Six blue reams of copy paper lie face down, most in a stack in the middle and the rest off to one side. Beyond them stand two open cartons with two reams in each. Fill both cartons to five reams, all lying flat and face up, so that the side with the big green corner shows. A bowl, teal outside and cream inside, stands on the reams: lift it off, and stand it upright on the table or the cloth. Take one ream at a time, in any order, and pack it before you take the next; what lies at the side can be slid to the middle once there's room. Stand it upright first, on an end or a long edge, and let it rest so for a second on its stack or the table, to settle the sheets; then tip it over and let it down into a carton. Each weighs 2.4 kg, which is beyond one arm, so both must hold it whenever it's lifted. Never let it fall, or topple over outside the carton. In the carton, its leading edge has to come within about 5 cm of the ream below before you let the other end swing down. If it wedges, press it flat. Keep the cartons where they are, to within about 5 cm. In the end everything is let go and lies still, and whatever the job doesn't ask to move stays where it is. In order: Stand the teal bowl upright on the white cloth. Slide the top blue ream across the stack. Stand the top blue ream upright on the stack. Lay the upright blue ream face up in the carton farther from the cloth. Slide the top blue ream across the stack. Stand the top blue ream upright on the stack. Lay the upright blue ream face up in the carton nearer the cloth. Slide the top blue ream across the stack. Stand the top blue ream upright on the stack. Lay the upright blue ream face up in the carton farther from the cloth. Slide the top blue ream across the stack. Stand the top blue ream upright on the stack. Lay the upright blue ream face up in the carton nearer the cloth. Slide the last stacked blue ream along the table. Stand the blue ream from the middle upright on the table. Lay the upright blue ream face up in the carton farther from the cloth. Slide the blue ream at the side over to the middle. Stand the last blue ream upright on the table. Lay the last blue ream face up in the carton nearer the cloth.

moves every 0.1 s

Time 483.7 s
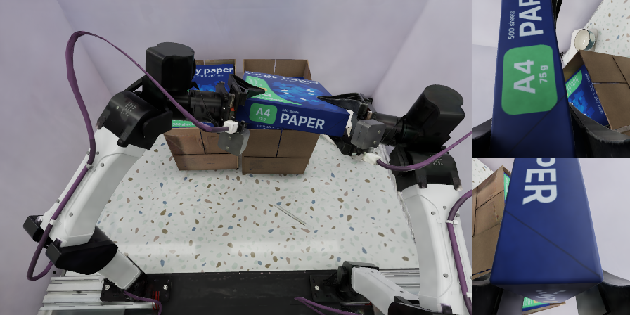C557 R540600347405500530515414549048 L511595348595529514479589460051

R501495502504501499490 L501496501504501499490
R501494503505502499490 L501495502505501499490
R501494503505502499490 L502495502505501499490
R501494503505502499490 L501495502505501499490
R501494503505502499490 L501495502505501499490
R502497510506502499490 L502497509505501499490
R503499518506503499490 L503498517506501499490
R504502525507503499490 L503500524506501499490
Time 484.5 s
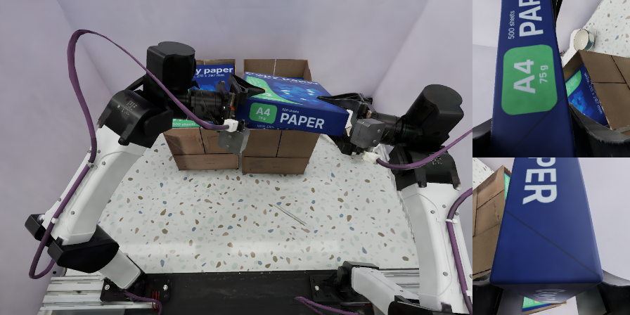C557 R540601348405500531516414549048 L512595349595529513478589460051

R504504530507504498490 L503501529506500499490
R504505531507504498490 L503501530507500499490
R503504530508504498490 L502499529507500499490
R503501530509504498490 L501496528509499498490
